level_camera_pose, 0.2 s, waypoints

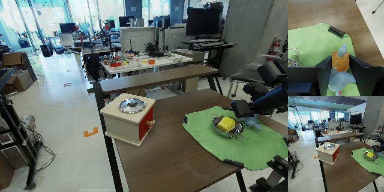R 396 337 468, -9 80 59, 99 0 15, 28. Camera 372, -2 46 89, 100 3 0
R599584367491580559599500515028

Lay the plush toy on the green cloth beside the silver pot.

R599584367491581558599500516060
